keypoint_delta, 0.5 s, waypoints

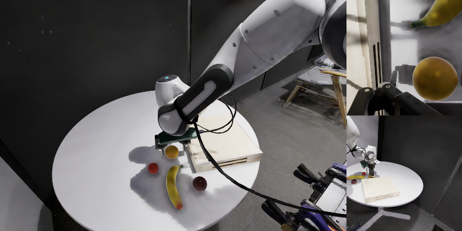R -22 557 521, 3 100 0, -98 3 -19, 87. Camera 585, -2 57 82, 100 4 0

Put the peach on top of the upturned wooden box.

R497503502454504494532498509
